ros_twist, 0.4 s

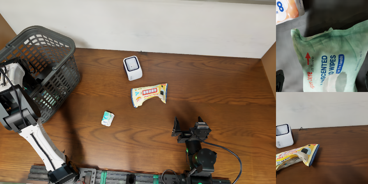R 241 -229 185, 99 11 -8, 10 -99 -8, 98. L 356 485 68, -6 -4 -100, 90 -43 -4, 86. Camera 1 -30 847, 48 2 -88, 7 -100 1

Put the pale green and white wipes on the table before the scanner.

right_twist: {linear: {x: 0.000, y: 0.000, z: 0.000}, angular: {x: 0.00, y: 0.00, z: 0.00}}
right_gripper: {position: 0.098}
left_twist: {linear: {x: -0.002, y: -0.003, z: -0.028}, angular: {x: -0.02, y: 0.01, z: 0.01}}
left_gripper: {position: 0.086}
